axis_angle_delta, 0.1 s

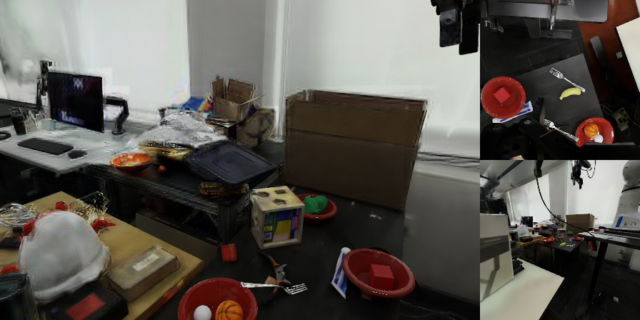R 374 92 593, -24 11 -97, 1 99 11, 88. Camera 256 590 596, 69 -63 -36, -67 -74 1

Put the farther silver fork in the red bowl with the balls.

position: 8.3 0.1 -6.8; rotation: 0.02 -0.26 0.97 12.8
